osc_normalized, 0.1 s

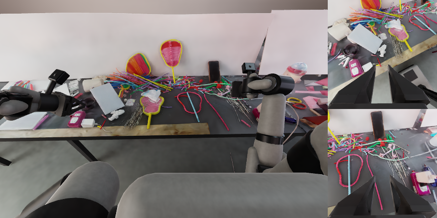R 550 -288 165, 74 -11 -66, -14 -99 1, 35. L 420 395 201, 65 -31 -70, -42 -91 1, 30. Base. Camera 66 61 535, 70 0 -71, 0 -100 0

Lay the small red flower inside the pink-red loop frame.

[0.000, 0.000, 0.000, 0.000, 0.000, 0.000, 0.19, 0.000, 0.000, 0.000, 0.000, 0.000, 0.000, 0.34, 0.031, 0.011, 0.000]
